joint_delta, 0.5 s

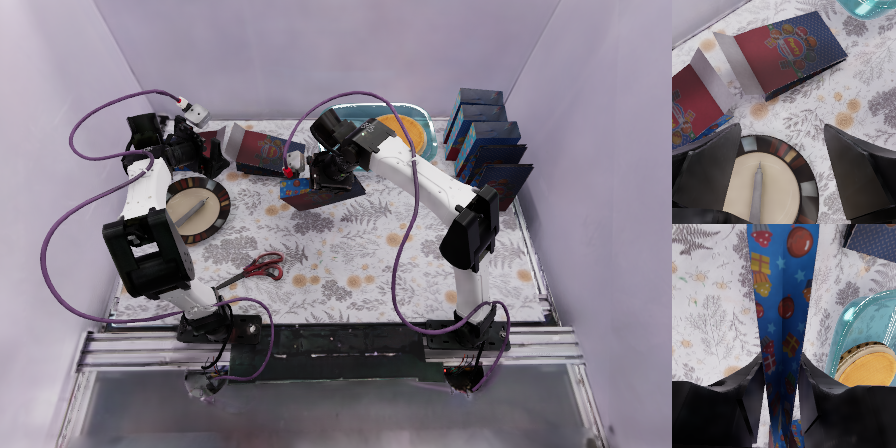R joints 49 114 114 -63 -7 -49, 312 38 198, 21 41 -89, 96 10 27, 27. L joints 21 86 66 -23 45 35, 397 341 197, 73 -48 -49, -56 -83 -1, 81. Camera -220 27 942, 49 0 -87, 2 -100 1

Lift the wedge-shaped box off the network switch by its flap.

R473432451384626482473 L478599575558423342484
